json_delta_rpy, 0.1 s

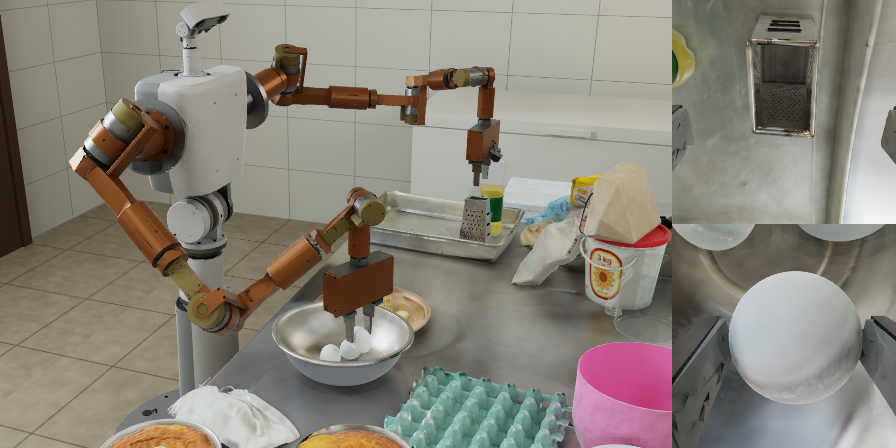R 489 -315 96, 1 0 -100, 43 90 1, 42. L 590 439 218, 0 0 -100, -12 -99 0, 67. Camera 940 -1676 850, -32 88 -34, 94 35 0

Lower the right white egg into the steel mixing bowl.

{"right": {"position": {"x": 1.2, "y": 0.1, "z": -12.0}, "grip": 0.46}, "left": {"grip": 0.78}}
